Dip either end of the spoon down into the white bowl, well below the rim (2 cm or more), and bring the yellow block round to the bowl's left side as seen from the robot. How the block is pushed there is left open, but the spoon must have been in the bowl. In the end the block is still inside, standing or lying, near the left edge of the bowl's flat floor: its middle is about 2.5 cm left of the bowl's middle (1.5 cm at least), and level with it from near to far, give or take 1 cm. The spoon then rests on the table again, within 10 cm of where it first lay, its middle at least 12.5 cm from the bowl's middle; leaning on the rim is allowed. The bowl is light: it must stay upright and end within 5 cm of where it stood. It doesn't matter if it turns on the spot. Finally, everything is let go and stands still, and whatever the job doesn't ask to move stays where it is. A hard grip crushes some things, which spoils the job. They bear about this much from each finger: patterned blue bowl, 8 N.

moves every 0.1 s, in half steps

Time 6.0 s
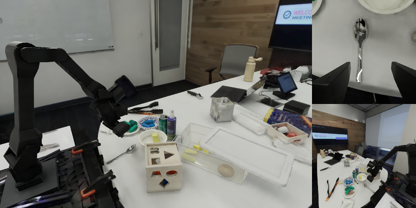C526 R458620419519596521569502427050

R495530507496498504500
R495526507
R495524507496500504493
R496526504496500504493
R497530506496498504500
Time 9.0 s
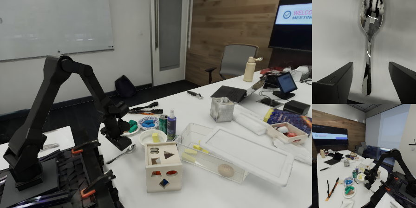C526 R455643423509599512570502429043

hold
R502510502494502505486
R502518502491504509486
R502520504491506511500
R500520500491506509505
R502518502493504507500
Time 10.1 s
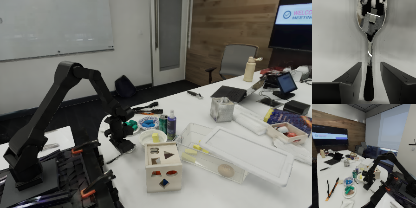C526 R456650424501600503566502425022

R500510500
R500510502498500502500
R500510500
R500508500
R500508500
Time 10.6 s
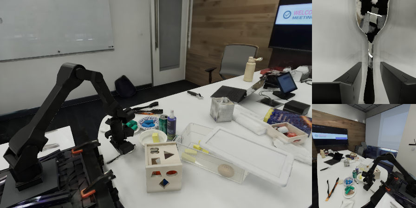C526 R456652424500600502566502425022

R500506502
R502506502
R502508502
R500510500
R500510500
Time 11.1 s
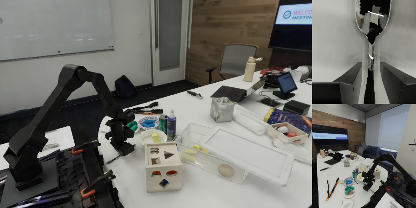C526 R456654424500600502566502425022

R502508502
R500504500500502502479
R500500500500500502479
R502500500500500500493
hold
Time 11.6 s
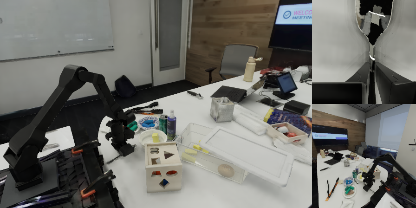C526 R456655424499600502566502425005

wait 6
R498478500505502493496
R502452504511504487496
R506440503518506480496
R511436505524508476496
R519438506524508472496
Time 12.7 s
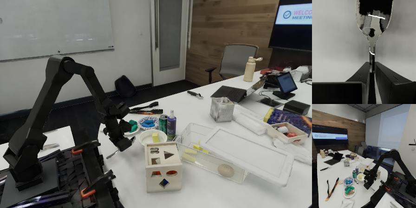C526 R457643424514598515563503422005

R525440508524510472496
R533440509523510470496
R539442509523510470496
R551442511521510470496
R557444513522510472496
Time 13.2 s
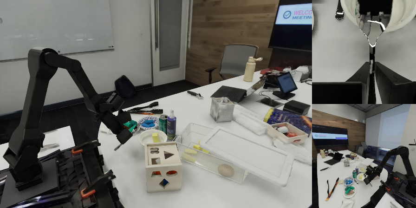C526 R467628427540587530557503418005

R568446514521510470496
R576448513521510468496
R574452513517510470496
R569454512518510472496
R541474506509504485496
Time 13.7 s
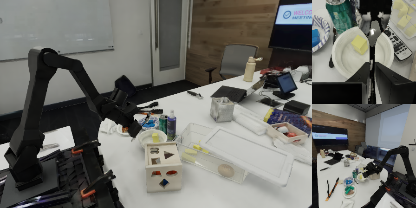C526 R484617430562569539551503414005

R512492503
hold
hold
hold
hold
R511496507504500496496
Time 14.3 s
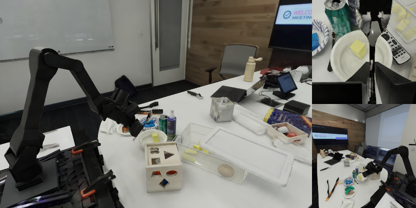C526 R484616430562568539551503414005

R521496512505502491496
R528492516507502489496
R527492514507500489496
R528492516505500489496
R519496510503500494496
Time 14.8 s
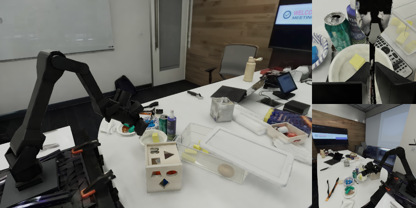C526 R491615433568560542551503414005

R517496511503502494496
R521496512505502491496
R528492516507500489496
R530492515507500489496
R528494516505500489496
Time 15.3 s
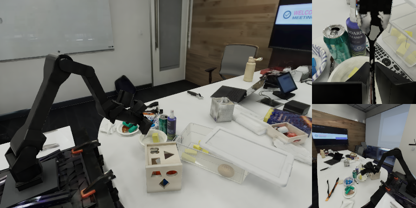C526 R496614436572553544550503414005

R526494516505502489496
R519494510503502492496
R519496508505500493496
R523494514505500491496
R527494514505502489496
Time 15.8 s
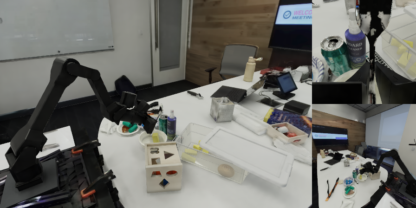C526 R501613439576547545550503413005

R528494516507500489496
R527496514507500489496
R525494514505500489496
R523496514505502491496
R526496516505502491496
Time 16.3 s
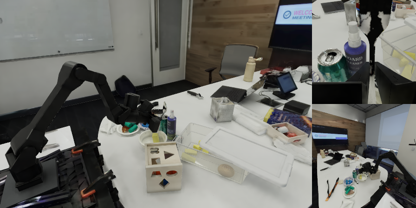C526 R507612442580538547550503413005

R528496516505500489496
R519496510503500492496
R513508509
R511520509502500496496
R513526509
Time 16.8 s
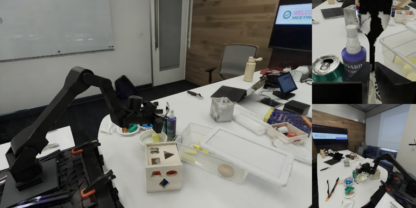C526 R512614445582532548550503413005

R511516505502500496496
R504516502
R498524500
R498528500
R498530500
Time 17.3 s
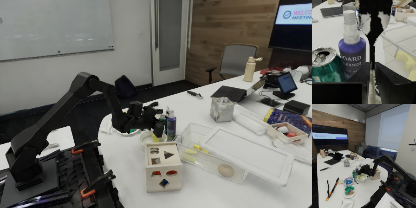C526 R512621445582530548550502413005

R498524502
R498524500
R496528500
R498528500
R498522502
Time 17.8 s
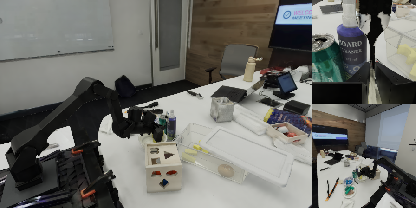C526 R511627445582530548550502413005

R498522502
R498526500
R498518500
R492508501
R486500501
